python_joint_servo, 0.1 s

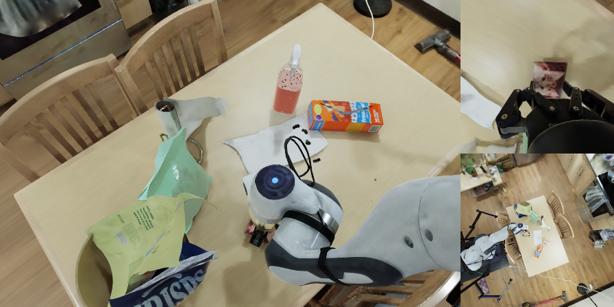R joints 19 53 -2 -98 -2 150 -7, 616 183 35, -2 -3 -100, -41 91 -2, 75. Camera 499 395 918, 35 -29 -89, -64 -77 0
arm.servo_j([0.323, 0.917, -0.038, -1.718, -0.035, 2.611, -0.117])
arm.gripper.move(0.075)

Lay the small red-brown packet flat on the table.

arm.servo_j([0.306, 0.812, -0.036, -1.927, -0.036, 2.730, -0.133])
arm.gripper.move(0.035)
